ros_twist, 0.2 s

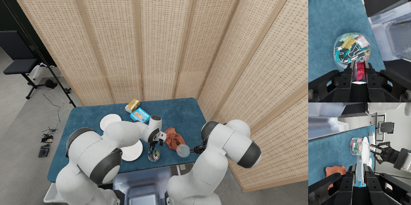R 292 -365 139, 5 94 -34, 2 34 94, 13. L 311 -62 105, -30 6 -95, -91 28 30, 16. Camera -57 -39 1108, 65 -4 -76, -2 -100 3

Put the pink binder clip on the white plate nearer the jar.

right_twist: {linear: {x: 0.000, y: 0.000, z: 0.000}, angular: {x: 0.00, y: 0.00, z: 0.00}}
right_gripper: {position: 0.000}
left_twist: {linear: {x: 0.037, y: 0.137, z: -0.001}, angular: {x: -0.02, y: -0.08, z: -0.22}}
left_gripper: {position: 0.000}
